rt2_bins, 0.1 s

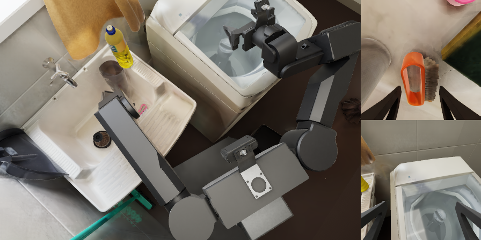R 538 -214 536, 93 3 -37, 5 -100 4, 99. L 689 292 40, 21 6 -98, -82 55 -14, 54. Base. Camera 219 173 1127, 22 -12 -97, -49 -87 0

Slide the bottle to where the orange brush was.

0 128 128 128 128 128 128 2 126 130 148 135 127 124 114 128 128 128
